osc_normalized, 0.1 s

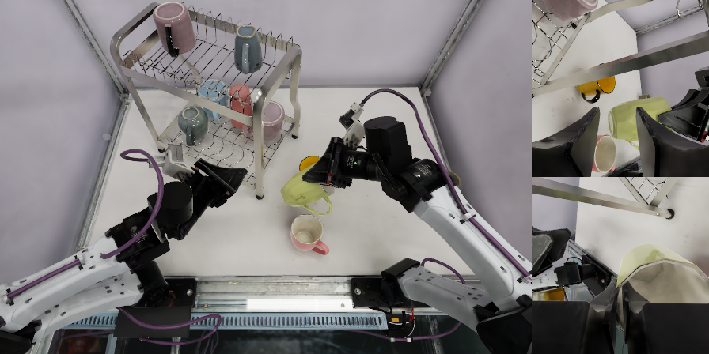R 219 -83 249, 44 74 -51, 20 -64 -74, 5. L 220 84 256, 88 -43 -20, -8 -55 83, 38. Camera -126 2 848, 50 2 -87, 0 -100 -2

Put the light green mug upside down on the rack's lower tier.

[0.011, -0.023, 0.044, 0.069, 0.064, -0.057, 1.00, -0.044, -0.058, 0.042, -0.087, 0.003, -0.006, 0.16]
